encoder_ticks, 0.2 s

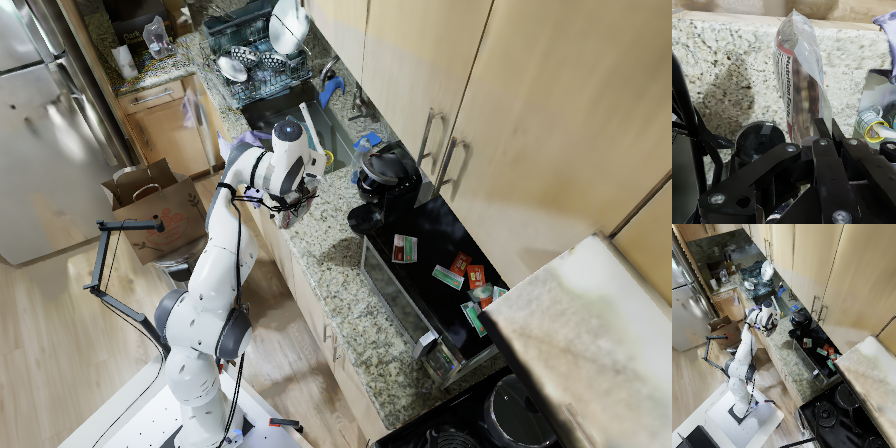R joints -32 5 52 -88 -1 103 37, 591 204 396, 15 12 -98, 27 95 16, 4. Camera -18 -451 1654, 40 33 -85, 66 -75 2
1686,2103,2640,1043,2042,3214,2474,4

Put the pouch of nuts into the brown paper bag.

1845,2190,2625,1122,1996,3245,2621,0
